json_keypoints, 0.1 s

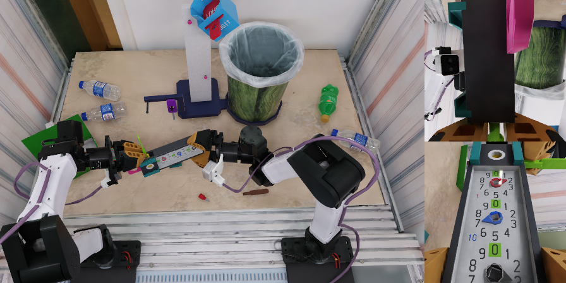R 262 49 161, 16 98 -8, 16 6 98, 68. L 225 185 208, 25 -91 -32, 93 32 -17, 8. Camera -168 -5 967, 49 0 -87, -2 -100 -1
{"right": {"points": [243.7, -69.2, 170.6, 255.2, 46.4, 117.3, 269.5, 51.4, 203.9]}, "left": {"points": [194.4, 294.9, 246.5, 237.7, 189.8, 205.4, 212.0, 181.0, 210.2]}}

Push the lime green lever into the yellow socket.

{"right": {"points": [244.6, -70.3, 171.0, 260.7, 46.4, 138.3, 268.2, 48.9, 184.4]}, "left": {"points": [193.8, 293.9, 237.6, 233.3, 187.9, 196.1, 213.0, 181.1, 200.0]}}
